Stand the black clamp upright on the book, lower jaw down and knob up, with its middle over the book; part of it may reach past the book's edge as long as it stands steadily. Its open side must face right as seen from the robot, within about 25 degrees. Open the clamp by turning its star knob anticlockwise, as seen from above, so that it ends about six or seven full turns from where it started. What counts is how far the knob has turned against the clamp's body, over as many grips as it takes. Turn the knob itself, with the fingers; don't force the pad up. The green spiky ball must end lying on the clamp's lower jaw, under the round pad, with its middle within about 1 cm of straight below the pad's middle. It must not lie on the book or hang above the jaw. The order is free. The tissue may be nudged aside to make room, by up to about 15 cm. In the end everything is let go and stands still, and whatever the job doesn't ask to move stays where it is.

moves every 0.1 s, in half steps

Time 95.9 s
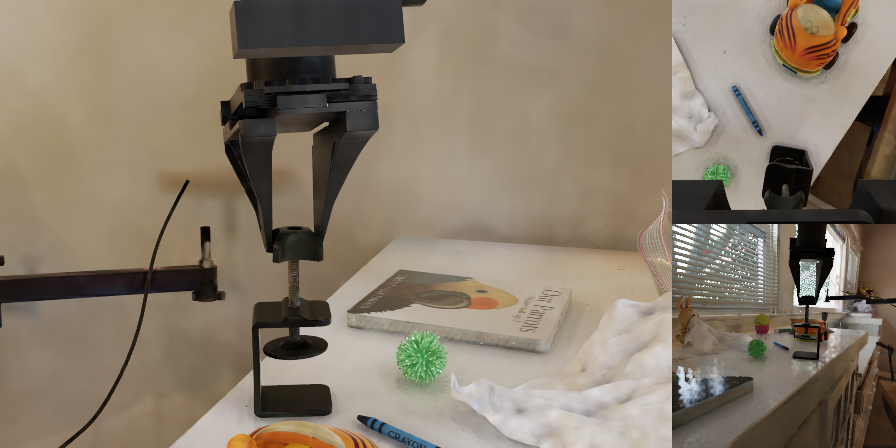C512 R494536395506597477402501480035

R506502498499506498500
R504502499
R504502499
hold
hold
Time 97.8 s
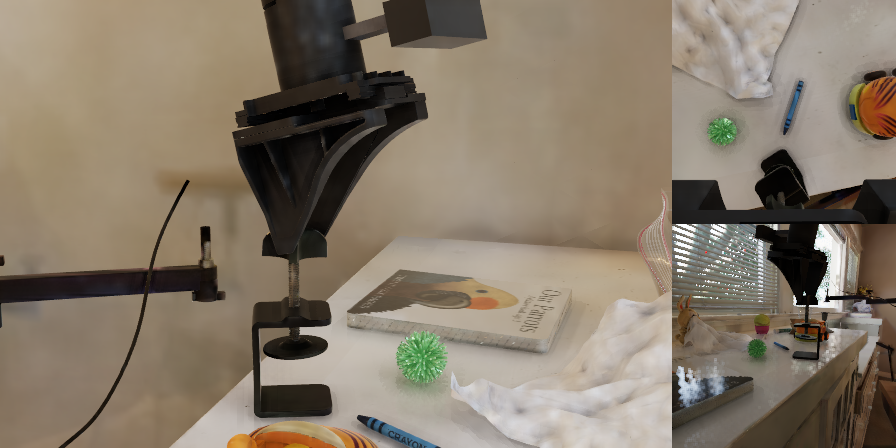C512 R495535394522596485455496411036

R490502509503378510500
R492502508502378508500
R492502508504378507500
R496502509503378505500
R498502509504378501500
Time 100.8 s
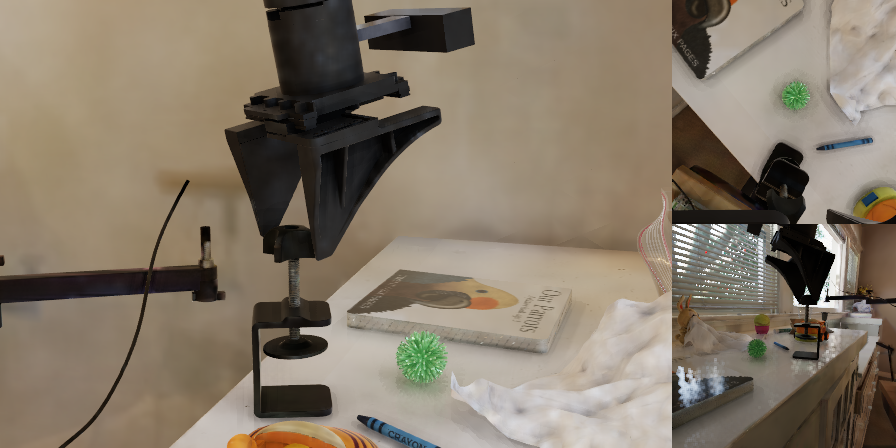C512 R493535396521597509543499410072

R504502501499672498500
R509502502501672496500
R511502501502670491500
R511502501504670491500
R513502501506670490500
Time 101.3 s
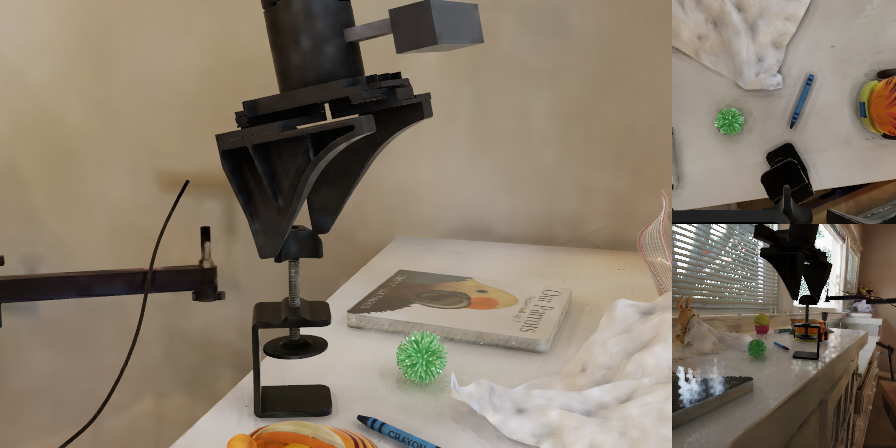C512 R494536396519597486445499416072

R515502500507672488500
R512502497505642488500
R505502497502614493500
R503502495501572496463
R505502497499542496463
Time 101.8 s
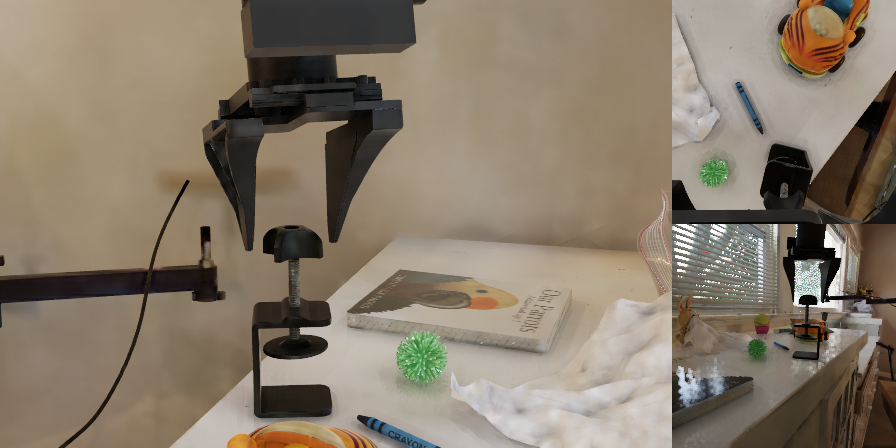C512 R494536395507597477403501475046

R508500498499522496479
R503502497498512499500
R501502498498506499500
hold
hold
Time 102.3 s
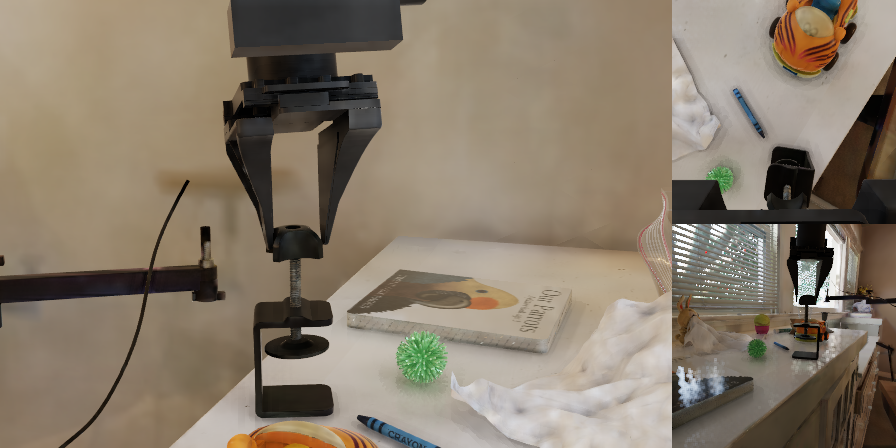C512 R495536394507597476402502481035

hold
hold
hold
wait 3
R496502501499488502500
R494502500499474504500
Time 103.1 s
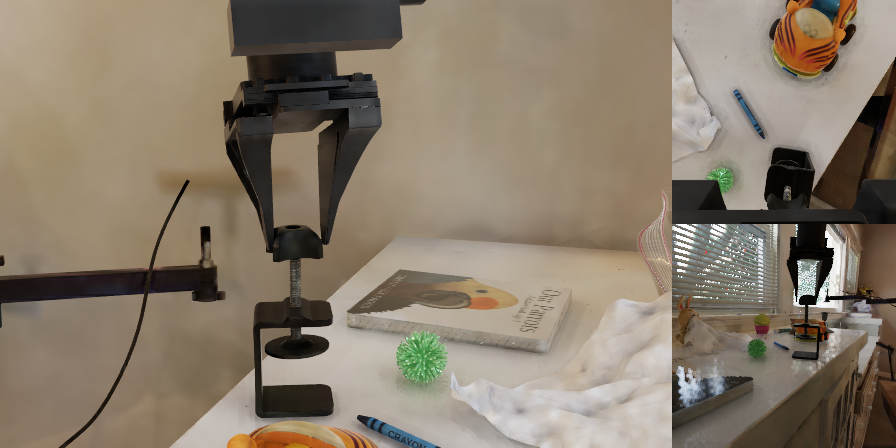C512 R495536394507597476402502480035

R491502498496444507500
R491502498496418509500
R489502499495400512500
R490500501497390511500
R492500502499384511500
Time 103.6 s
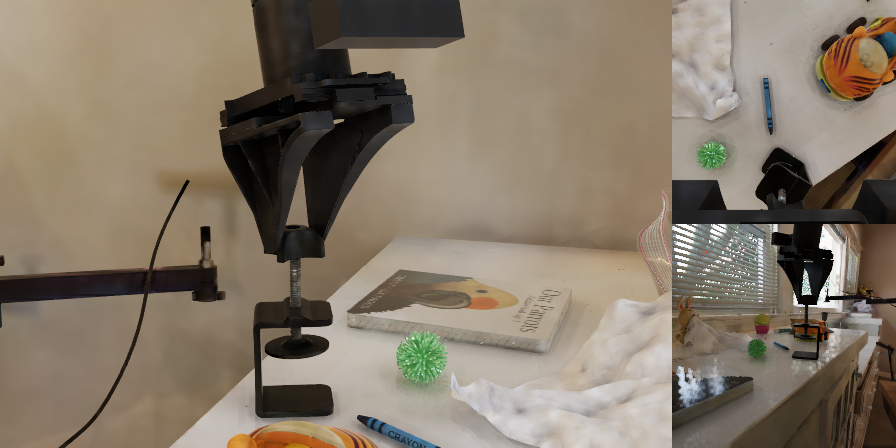C512 R495536394515596478423498436035

R495500503501382510500
R495500505503382510500
R495500505502380508500
R498500507503380505500
R500500506503380505500
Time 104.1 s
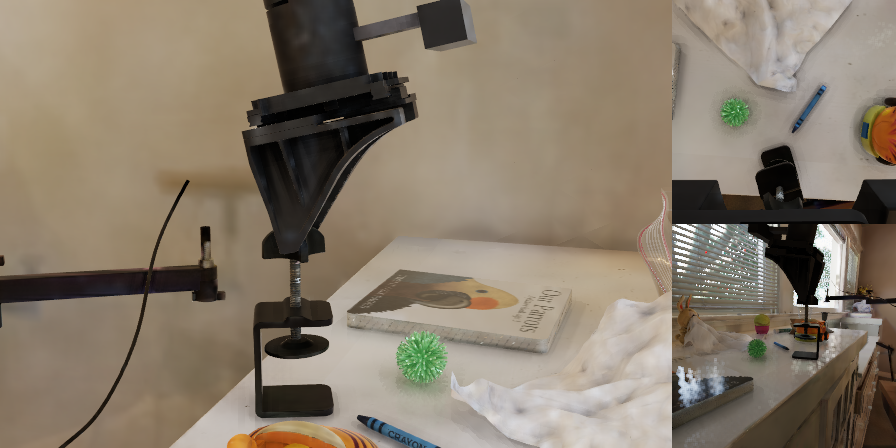C512 R494535395523597491482495402035

R498500507503380505500
R500500506505378503500
R504500507506378498500
R506502509506380498500
R508502508505380497500
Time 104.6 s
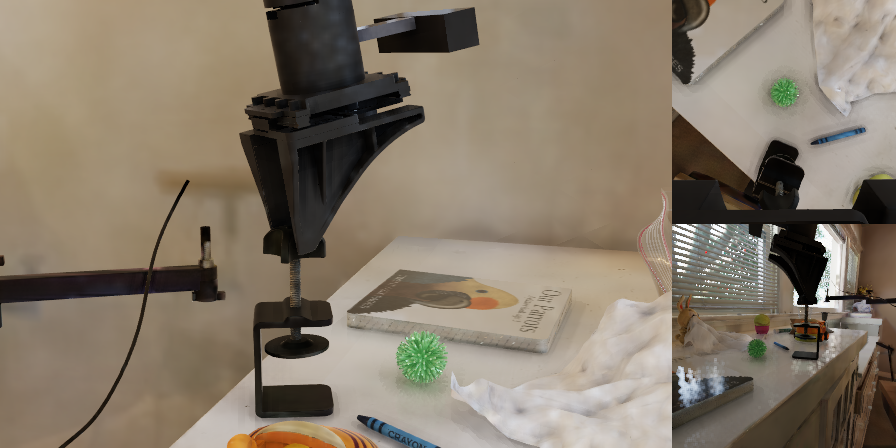C512 R493535396521597508551497414035

R506502509505380497500
R506502509505380495500
R509502510504380493500
R509502510504380493500
R507502511504380493500
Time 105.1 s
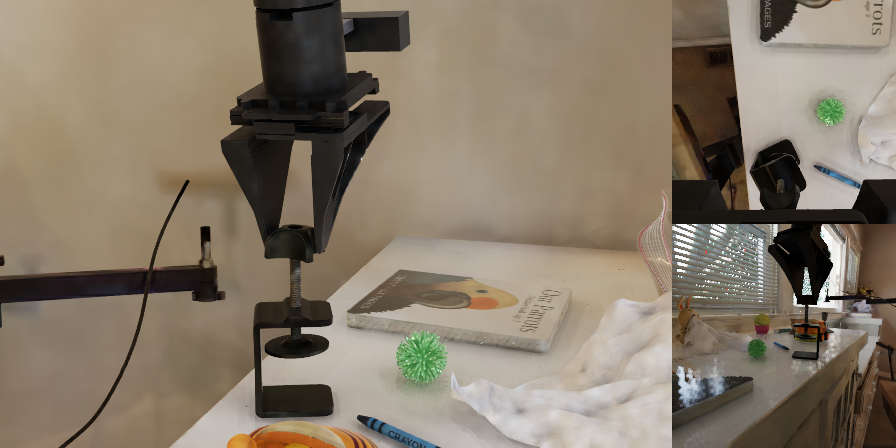C512 R492536395511597521594497467035

R507500513504390493500
R509500512504400493500
R507500511505424495500
R505500511505442497500
R505500511507464496500
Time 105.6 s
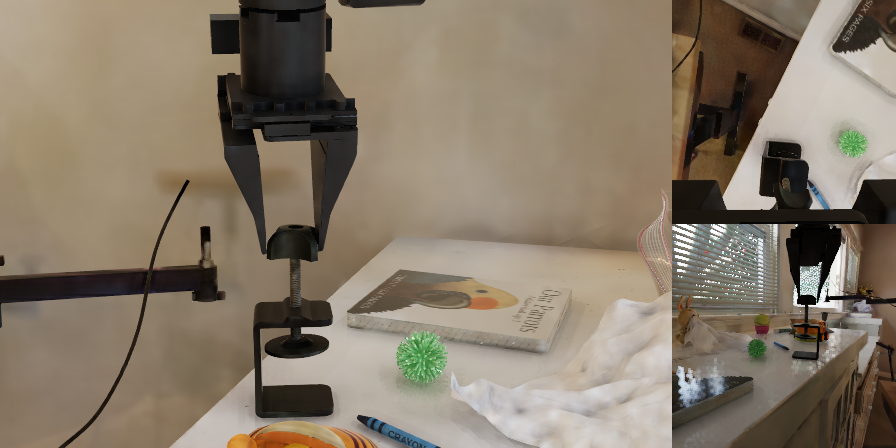C512 R491536394501597523599495516035

R505500511508478498500
R503500512506486498536
R503500510506490500536
R498500509507512502522
R496500507507532504500
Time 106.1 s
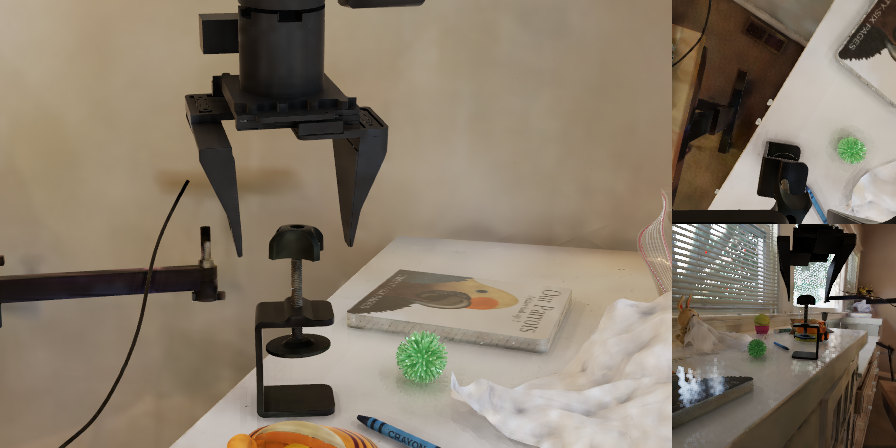C512 R492536395500597524598495520073

R493500506506580509500
R490500503505618511500
R488500503504646514500
R490500501502658514500
R493498498501666510500
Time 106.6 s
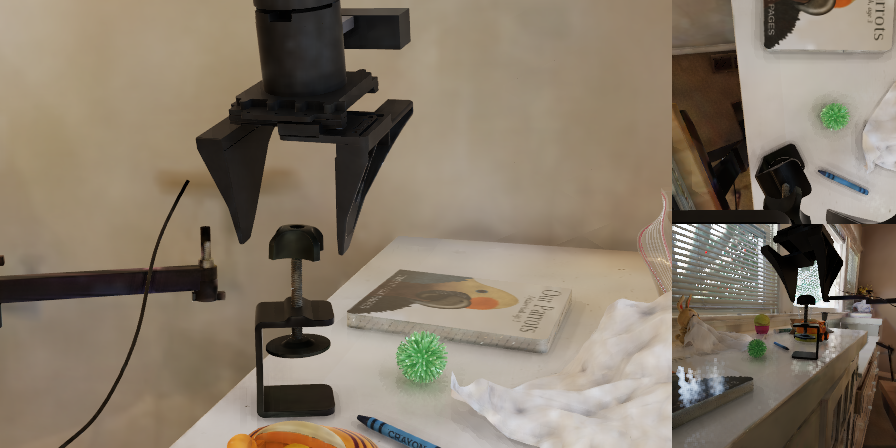C512 R492536397513597521587499451072

R499498498498668507500
R501500498499670504500
R506500498498672501500
R510500499499672496500
R512500499500672494500
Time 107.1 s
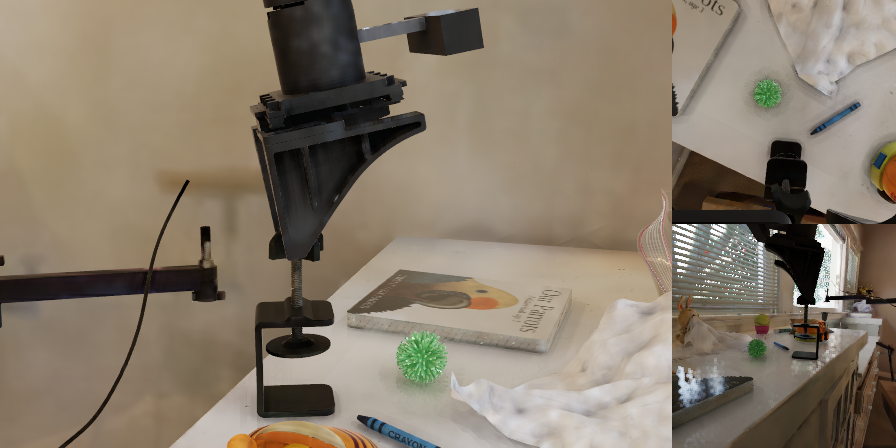C512 R493535397522598500504499400072

R516500498502672491500
R516502498503672489500
R517502495505674488500
R518502497507672486500
R511500493504644491500
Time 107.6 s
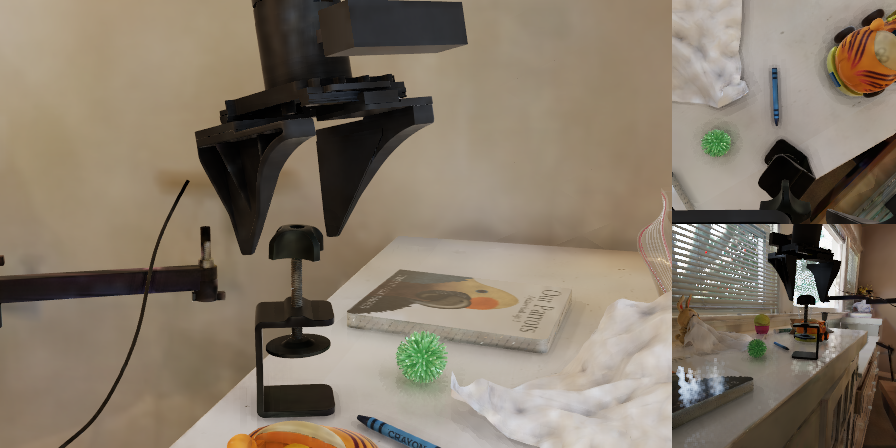C512 R494536396513597481417499444072

R506500490502614493500
R508500492500574494464
R513500495498544494464
R509500494499524496479
R507500494497512497500
